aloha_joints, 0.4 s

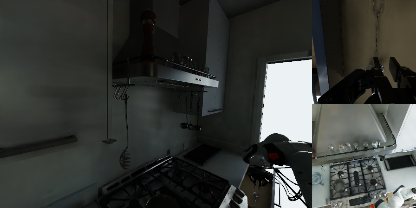R joints -34 38 -16 -96 14 132 14, 454 -505 -43, 0 1 -100, 95 32 0, 22. Camera -15 687 691, 89 -46 -8, -45 -89 3
[-0.591, 0.657, -0.285, -1.675, 0.243, 2.297, 0.251, 0.25]

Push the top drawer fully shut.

[-0.697, 0.518, -0.235, -1.838, 0.405, 2.407, 0.066, 0.35]
